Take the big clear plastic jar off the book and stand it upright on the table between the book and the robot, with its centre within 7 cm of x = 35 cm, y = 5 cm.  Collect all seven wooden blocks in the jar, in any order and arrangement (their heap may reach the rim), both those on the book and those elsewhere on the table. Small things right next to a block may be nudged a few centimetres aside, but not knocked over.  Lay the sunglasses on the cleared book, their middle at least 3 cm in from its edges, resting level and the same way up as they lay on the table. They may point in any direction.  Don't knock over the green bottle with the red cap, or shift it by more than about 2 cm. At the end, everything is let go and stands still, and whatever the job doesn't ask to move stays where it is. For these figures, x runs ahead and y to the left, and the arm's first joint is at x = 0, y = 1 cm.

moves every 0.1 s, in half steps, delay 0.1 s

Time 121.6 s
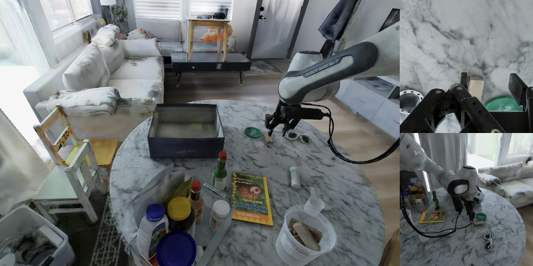C537 R590628418499600503400499497055e621507314

R505532546494514499500
R508530541494512499500
R509526535494510499500
R510522531494508499500
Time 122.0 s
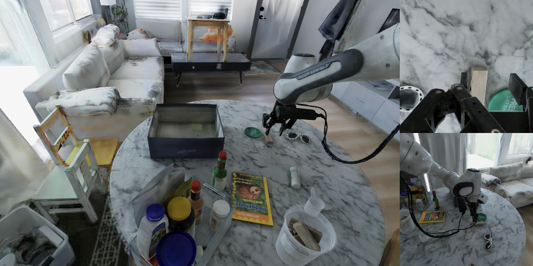C537 R590631424499600503400499503055e620513318

R509520527492508500500
R510518522491508498500
R510518522493506498500
R509518520494506499500
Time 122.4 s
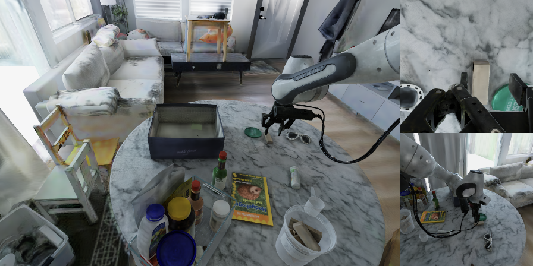C537 R591633428500600502400499506055e619517321

R508514515494504499500
R509512510494504499500
R508508506494502499500
R507506502494502499500
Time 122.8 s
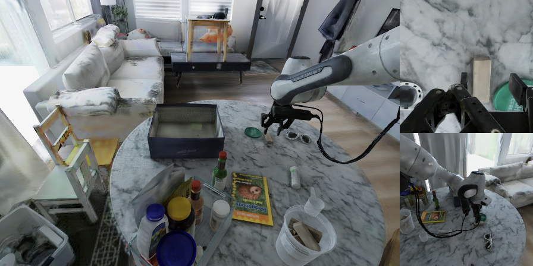C537 R591635429499600503400499508055e619519322

R507506502494502499500
R508506500494502499500
R507506502
R505504503
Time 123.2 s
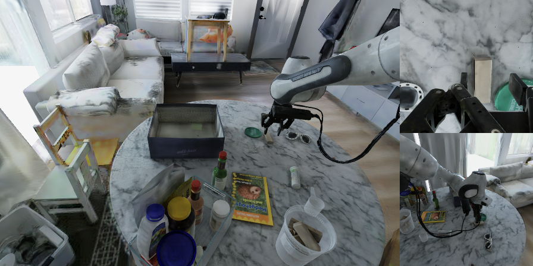C537 R591635429499600501400499509055e619520322

R502502501
hold
hold
hold
